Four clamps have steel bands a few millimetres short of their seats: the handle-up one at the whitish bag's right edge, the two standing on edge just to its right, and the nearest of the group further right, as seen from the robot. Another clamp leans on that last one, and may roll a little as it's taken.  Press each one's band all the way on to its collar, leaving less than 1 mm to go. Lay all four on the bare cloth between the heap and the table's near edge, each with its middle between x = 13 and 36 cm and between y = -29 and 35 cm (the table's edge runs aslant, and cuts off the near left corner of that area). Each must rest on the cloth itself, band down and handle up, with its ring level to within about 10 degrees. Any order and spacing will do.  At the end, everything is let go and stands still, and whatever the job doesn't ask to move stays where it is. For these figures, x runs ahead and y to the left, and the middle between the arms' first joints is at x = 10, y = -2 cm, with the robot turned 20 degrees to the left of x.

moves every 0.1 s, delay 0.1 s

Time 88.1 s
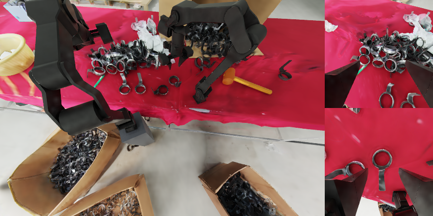C566 R520608366502600499592499540059 L421571366472566569593500538087

hold
hold
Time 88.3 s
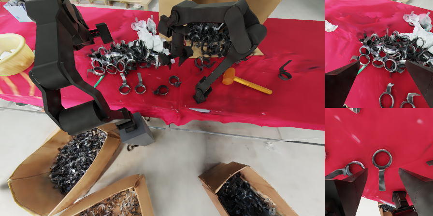C566 R520608366502600499592499540059 L421571366472566569593500538087

hold
hold
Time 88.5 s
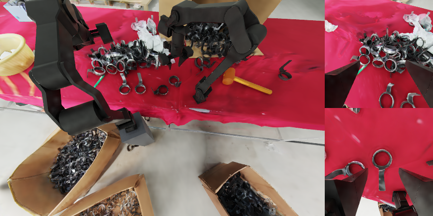C566 R520608366502600499592499540059 L421571366472566569593500538087

hold
hold
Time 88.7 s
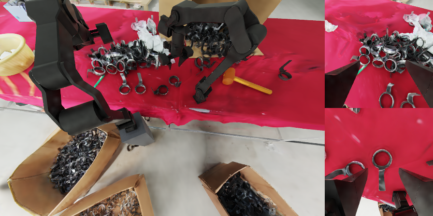C566 R520608366502600499592499540059 L421571366472566569593500538087

hold
hold
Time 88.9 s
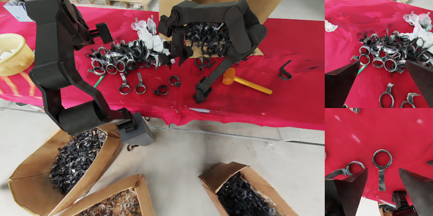C566 R520608366502600499592499540059 L421571366472566569593500538087

hold
hold
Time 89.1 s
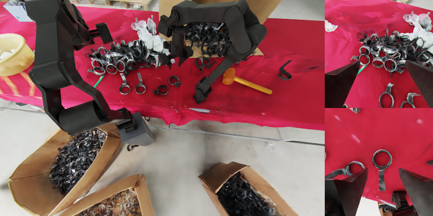C566 R520608366502600499592499540059 L421571366472566569593500538087

done
